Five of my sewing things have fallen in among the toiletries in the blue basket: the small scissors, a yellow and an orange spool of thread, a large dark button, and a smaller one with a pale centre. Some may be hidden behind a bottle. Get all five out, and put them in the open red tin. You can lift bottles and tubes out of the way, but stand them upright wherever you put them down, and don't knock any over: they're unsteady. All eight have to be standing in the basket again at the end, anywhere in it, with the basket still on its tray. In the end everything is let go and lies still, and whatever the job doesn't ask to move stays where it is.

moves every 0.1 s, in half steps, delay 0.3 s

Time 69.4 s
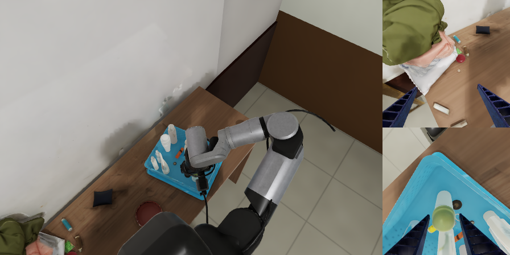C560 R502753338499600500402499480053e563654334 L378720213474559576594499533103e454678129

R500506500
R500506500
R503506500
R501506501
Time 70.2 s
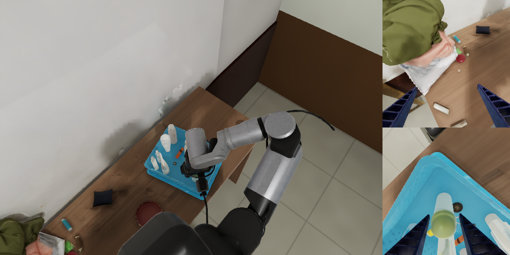C560 R502755338499600500402499480052e562655335 L378720213474559576594499533103e454678129

R501502499499500499488
R501500501500500500488
R503500500500500500488
R503500500500500500488
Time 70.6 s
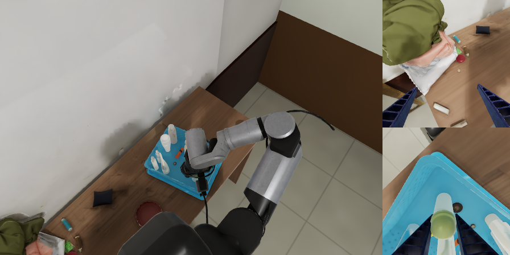C560 R502755338499600500402499480038e562655335 L378720213474559576594499533103e454678129

R501500499500500500488
R500500500500500500494
R500500500500500500494
R500494500500500500494
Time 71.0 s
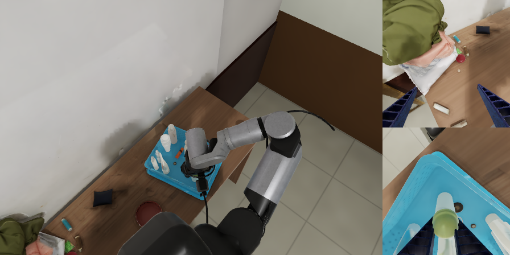C560 R502755338499600500402499480029e562655335 L378720213474559576594499533103e454678129

R500488500500500500504
R499484501
R496482502
R496488502
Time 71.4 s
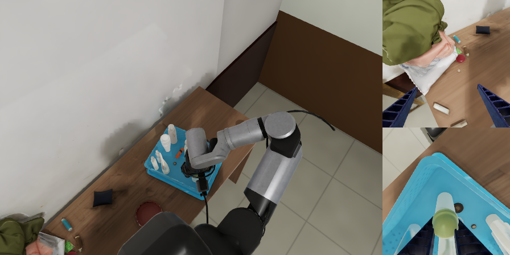C560 R503755337499600500402499480029e562655335 L378720213474559576594499533103e454678129

R496494502
hold
hold
hold
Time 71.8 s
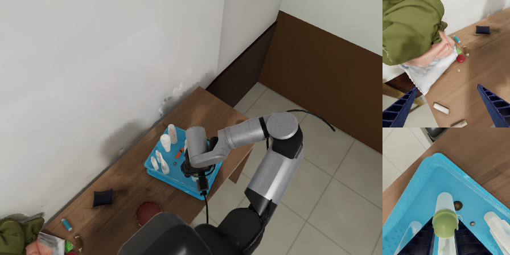C560 R503753337499600500402499480029e563654334 L378720213474559576594499533103e454678129

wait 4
R510500501500488500500
R519500503500476500500
R523502501500474500500
R523502499499474499500
R524502500499474499500
R523504501500474500500
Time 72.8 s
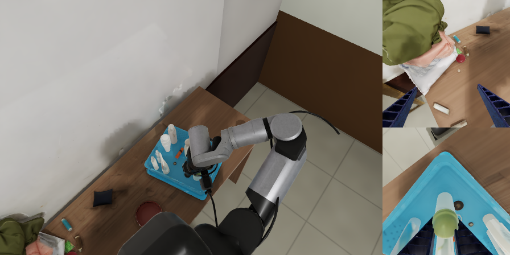C560 R505752338499600500405499469029e566654332 L378720213474559576594499533103e454678129

R518510500500480500500
R514514499500486500500
R508512499499494499500
R504510498
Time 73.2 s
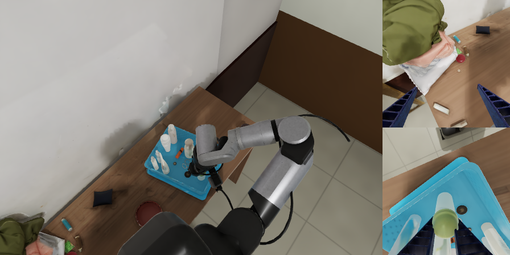C560 R509752339499600500412499453029e570654330 L378720213474559576594499533103e454678129

R500508500
R501508501
R501506501500500500525
R501504501500500500525
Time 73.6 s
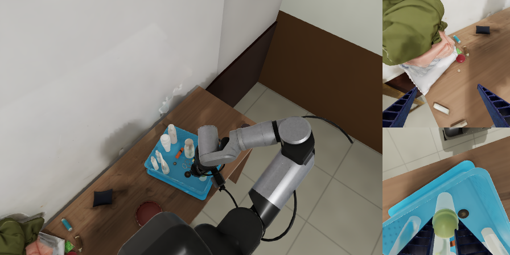C560 R510754339500600500415500447029e571654329 L378720213474559576594499533103e454678129

R500504500500500500517
hold
hold
hold
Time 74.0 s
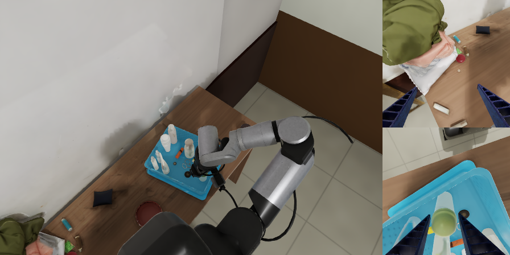C560 R510755339500600500415500447052e570654330 L378720213474559576594499533103e454678129

hold
R500490500
R500478500
R499470501
R499472501
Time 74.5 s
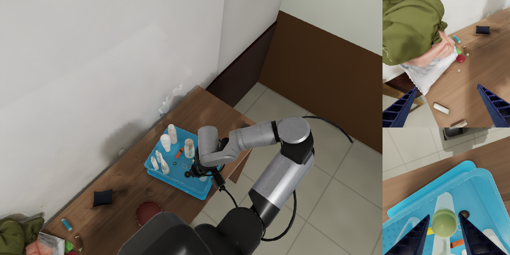C560 R510755339500600500415500447053e571654329 L378720213474559576594499533103e454678129

R499472501
R499472501
R499472501
R499472501
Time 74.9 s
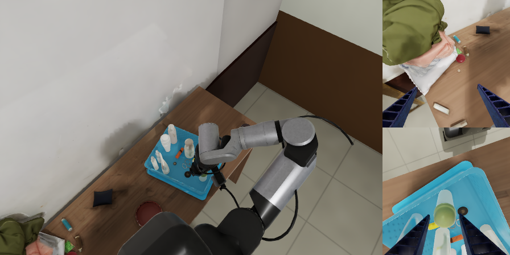C560 R511750339500600499415500447053e572653328 L378720213474559576594499533103e454678129

R492472503501498501494
R486474504500496500494
R479484506499494499489
R475492507499492499492
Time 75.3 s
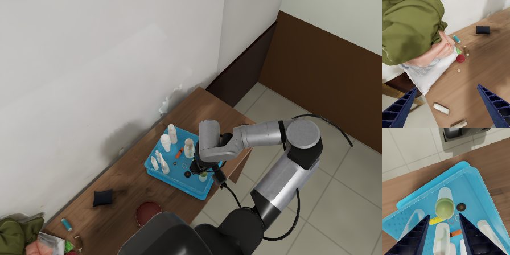C560 R510745339500600499415500447052e573652327 L378720213474559576594499533103e454678129

R475496507499490499495
R475498507499492499500
R483500504
R486500504500496500500
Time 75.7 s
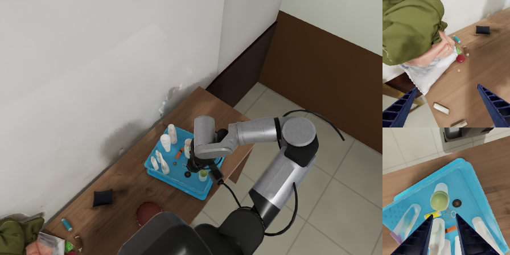C560 R507743339501600498417500444041e570652329 L378720213474559576594499533103e454678129

R483500504499494499500
R482500505499494499500
R483498504499494499500
R486498504
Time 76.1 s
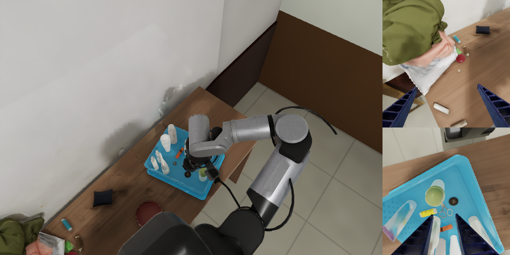C560 R503743340502600497420500440040e566652332 L378720213474559576594499533103e454678129

R486498504500496500500
R487498502500496500500
R487498502500496500500
R489500504499496499500
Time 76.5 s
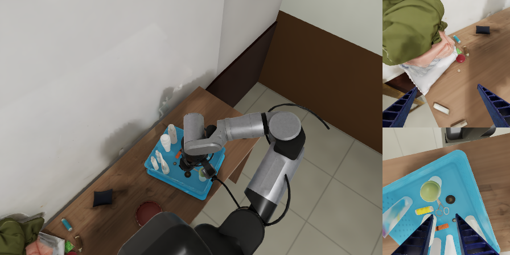C560 R500743341503600496422500437040e562653334 L378720213474559576594499533103e454678129

R489500504
R492498503500498500500
R493498502
R493498502500496500500
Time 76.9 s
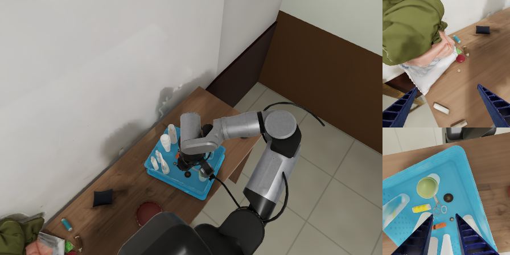C560 R498743341503600496424500435040e560653335 L378720213474559576594499533103e454678129

R493498502
R494498500
R493498502499498499500
R493498502
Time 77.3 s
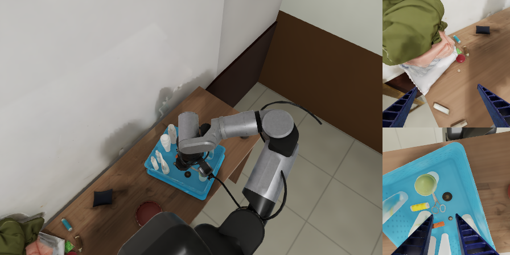C560 R497744342504600496425500434040e558653336 L378720213474559576594499533103e454678129

R492498503
R492498501499498501500
R492498501
R493498502500498500500
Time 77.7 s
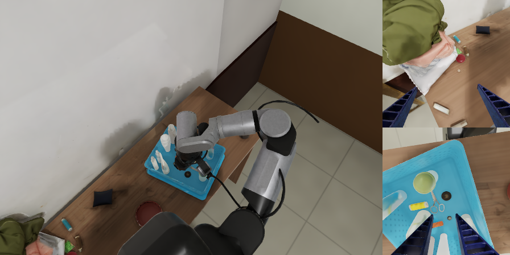C560 R496744342504600495426500433040e557653337 L378720213474559576594499533103e454678129

R492498501e489490501
R493498502e490488499
R497498503
hold
